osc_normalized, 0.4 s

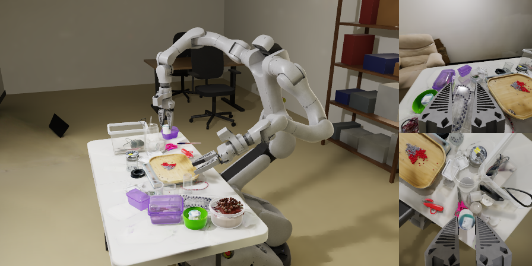R 439 -340 137, 0 0 -100, 59 -80 0, 50. L 481 323 170, 86 -19 -47, -21 -98 0, 70. Camera 958 1691 856, -32 -88 -34, -94 34 0

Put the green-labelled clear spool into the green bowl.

[-0.026, 0.370, -0.001, 0.001, 0.005, 0.087, 0.26, -0.060, -0.325, 0.040, -0.005, -0.023, -0.117, -0.18]
